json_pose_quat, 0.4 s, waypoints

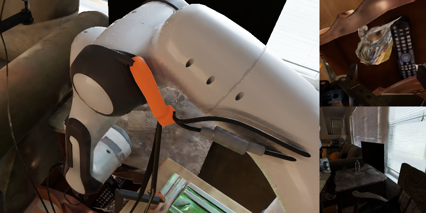R 457 -61 -66, -20 -10 -98, 94 -30 -16, 85. Camera 118 309 875, 32 -60 -73, -82 -56 10
{"arm": {"position": [0.457, -0.061, -0.066], "rotation": [0.018, -0.800, -0.589, 0.110], "gripper": 0.085}}

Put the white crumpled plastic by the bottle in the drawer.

{"arm": {"position": [0.469, -0.093, 0.033], "rotation": [0.018, -0.633, -0.774, -0.001]}}
